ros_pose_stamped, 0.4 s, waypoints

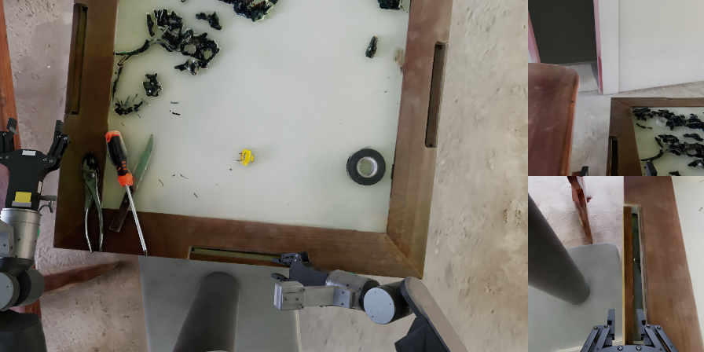R 162 -172 21, 12 66 -74, 98 -18 0, 24. L 472 216 188, 96 -14 -25, -14 -99 0, 70. Camera 379 -132 965, -3 -3 -100, -9 -100 3
right_pose: {position: {x: 0.1624, y: -0.1718, z: 0.0206}, orientation: {x: -0.717, y: -0.598, z: -0.275, w: 0.231}}
right_gripper: {position: 0.0243}
left_pose: {position: {x: 0.4715, y: 0.2158, z: 0.1884}, orientation: {x: 0.788, y: -0.059, z: 0.611, w: 0.043}}
left_gripper: {position: 0.0704}

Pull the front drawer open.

right_pose: {position: {x: 0.1492, y: -0.1683, z: 0.0089}, orientation: {x: -0.717, y: -0.597, z: -0.276, w: 0.231}}
